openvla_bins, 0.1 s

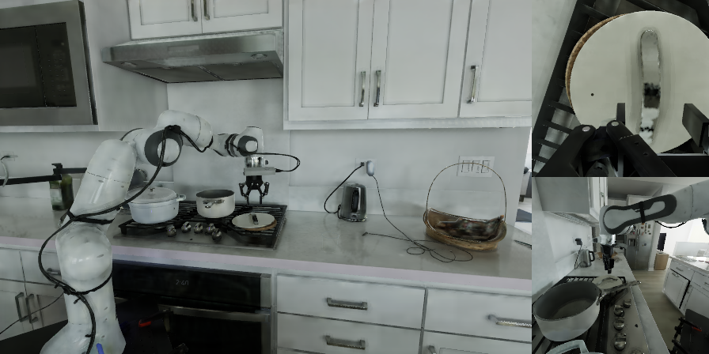R -54 120 1212, 0 99 16, -98 4 -22, 54. Camera 473, -1 -98 -17

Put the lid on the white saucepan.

127 136 131 128 126 128 160
